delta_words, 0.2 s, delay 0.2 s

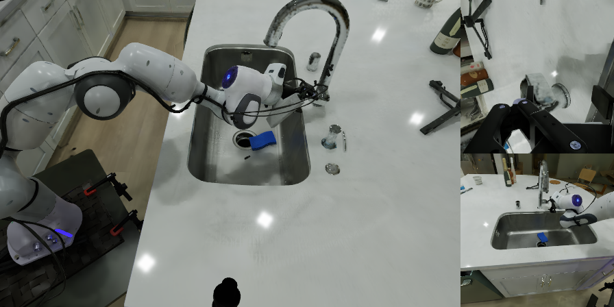R 279 684 703, 82 52 23, -54 84 1, 71. Camera 744, 0 81 58, 100 0 0

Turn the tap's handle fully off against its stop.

R right 6 up 9 away 6 tipaway 1 tipright 8 close 8
